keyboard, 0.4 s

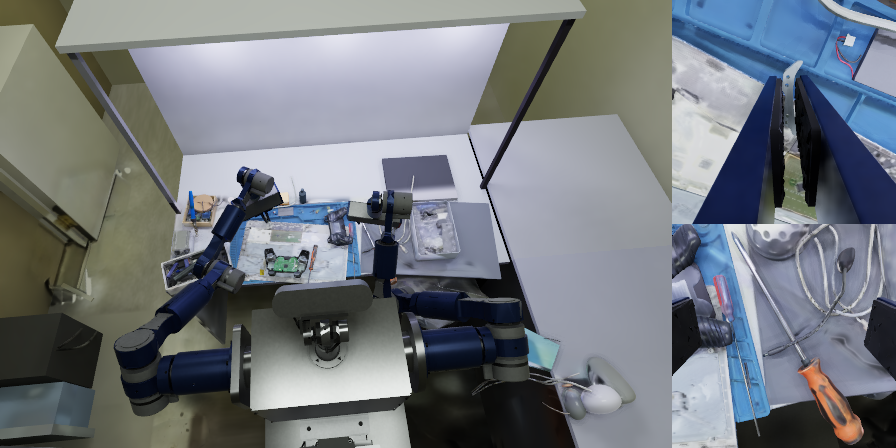R 105 1098 645, 7 93 36, 98 0 -18, 86. L -267 1225 740, 4 99 12, 89 -9 44, 5. Camera 1258, -1 86 50, 100 1 0

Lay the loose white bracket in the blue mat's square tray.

L> a5 f1 w13 i1 q9 l1 x5
